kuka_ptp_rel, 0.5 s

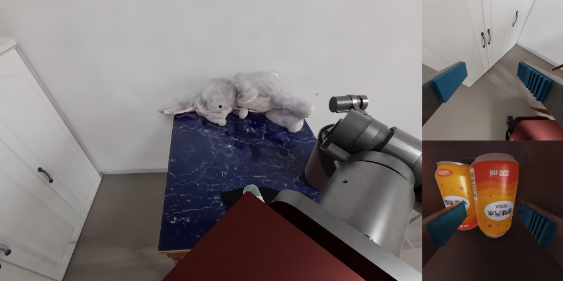R joints 98 -44 126 58 24 -104 -128, 3 -787 106, -19 4 -98, -96 18 19, 74. L joints -77 -90 106 -102 19 43 -23, 462 366 68, 75 -1 -66, 0 -100 1, 74. Torso joints 250. Base. Head -46 46. Camera 32 -55 784, 48 -51 -72, -72 -70 1

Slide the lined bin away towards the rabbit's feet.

R: PTP_REL {A1 -3.46, A2 5.02, A3 12.53, A4 17.95, A5 7.36, A6 -13.93, A7 1.23}
R: GRIP(74.0)
SET_base({forward 0.0, left 0.0, turn_left 0.03})
